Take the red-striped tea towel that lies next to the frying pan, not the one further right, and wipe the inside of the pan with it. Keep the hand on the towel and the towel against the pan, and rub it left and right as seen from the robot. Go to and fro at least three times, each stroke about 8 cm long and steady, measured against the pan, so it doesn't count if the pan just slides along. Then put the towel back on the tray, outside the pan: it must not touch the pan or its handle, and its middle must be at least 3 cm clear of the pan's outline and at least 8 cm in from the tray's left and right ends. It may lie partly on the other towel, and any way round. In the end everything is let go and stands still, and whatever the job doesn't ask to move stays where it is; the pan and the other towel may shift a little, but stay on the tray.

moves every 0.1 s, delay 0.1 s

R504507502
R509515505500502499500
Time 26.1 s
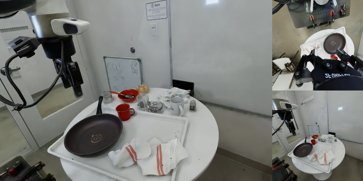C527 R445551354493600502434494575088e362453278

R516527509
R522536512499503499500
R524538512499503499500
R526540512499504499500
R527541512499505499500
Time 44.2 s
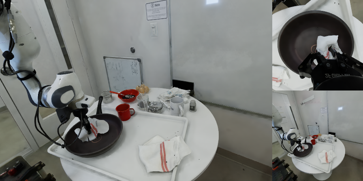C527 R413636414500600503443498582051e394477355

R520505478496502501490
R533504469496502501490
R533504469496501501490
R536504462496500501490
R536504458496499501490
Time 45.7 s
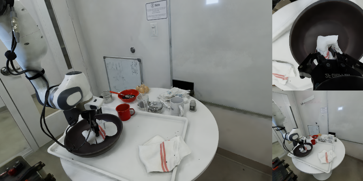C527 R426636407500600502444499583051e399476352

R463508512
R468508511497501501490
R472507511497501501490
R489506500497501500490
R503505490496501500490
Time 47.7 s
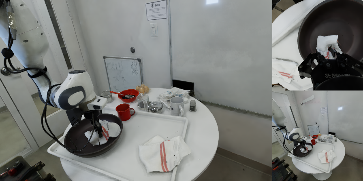C527 R433631402500600501446499584051e401473347

R497441486
R495457485498498500490
R494472484498498500490
R494483485497498500490
R494489486497498500490
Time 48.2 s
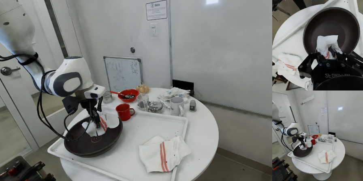C527 R434619402500600502446498584051e397465339

R495490488497498500490
R496489489
R497489491
R498490494
R498493496
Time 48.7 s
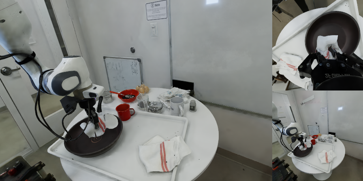C527 R433617399500600500444500583051e396464337

R499497498
hold
R500503501
R501503502
R501503502
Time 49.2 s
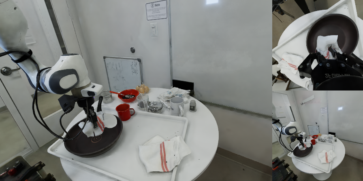C527 R432616398500600499444500583051e395462335

R501503502
R501503502
R501503502
R501503502
R501503502
R501502502
R502502503
R509501498
R517501492
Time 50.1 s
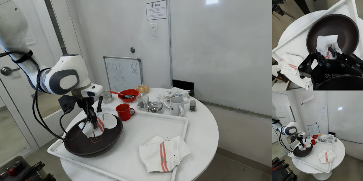C527 R432616398500600499444501583051e395462336

R528500483
R537500476
R539500473
R540499471
R539499471
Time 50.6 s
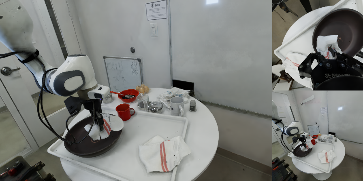C527 R442616392500600499446501584051e399463334

R538499471
R538499471
R539499472
R539499473
R539503473
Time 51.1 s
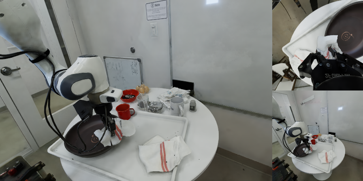C527 R457616380501600498446502584051e404463331

R538507474
R536510475
R527523483
R519536490
R512542496
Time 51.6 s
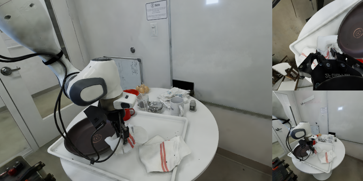C527 R471620369500600497445502584051e411466330

R507544502503499501490
R505542505503499500490
R504534506503499500490
R504527506503499500490
R504517506504500500538
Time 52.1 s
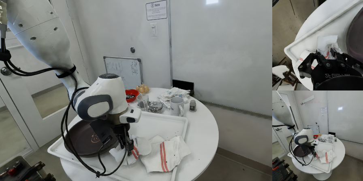C527 R471635368499600496445503583051e419474336

R505510506504500500538
R504504505504500500538
R504502504504500500530
R503501503503500500521
R502501503503499500511
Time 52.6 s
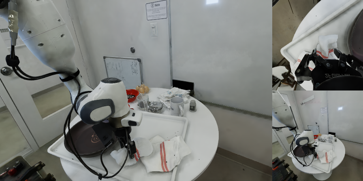C527 R472637369499600497445502583082e421477337

R501491503503499500500
R501482502503499500500
R500461501
R498441498
R490425490
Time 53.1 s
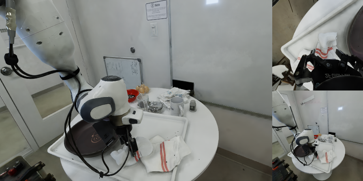C527 R474634370500600499445501583088e419475335

R483416480
R480435479
R476444477
R474453476
R478468479
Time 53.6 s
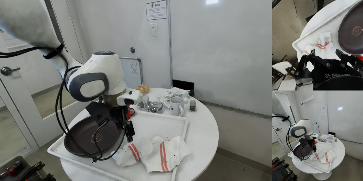C527 R472610367500600501445500583088e408461324

R482478484
R486487489
R488493491
R490495493
R491495493
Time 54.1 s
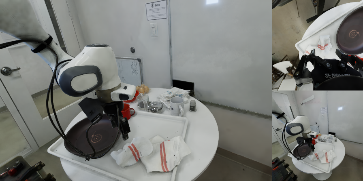C527 R470606365500600501444500583088e403458319

R492494494
R495494496
R497495498
R499498499
hold
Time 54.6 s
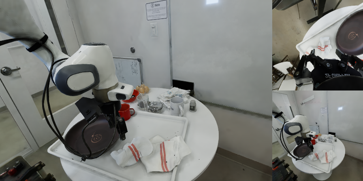C527 R468604363499600500444500583088e401457318

hold
R501502501
R501502501
R501502501
R501502501
R502502501
R502502501
R502502501
R502502501
R502502501
R502502501
R502501501
R502501501
R502500502
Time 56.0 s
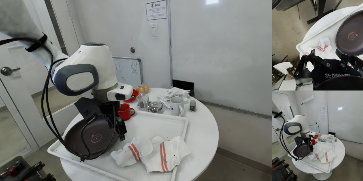C527 R468605363499600500444500583088e401457317

R502500502
R502500501
hold
hold
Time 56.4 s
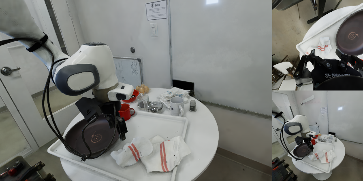C527 R468605363499600500444500583088e401457318

done
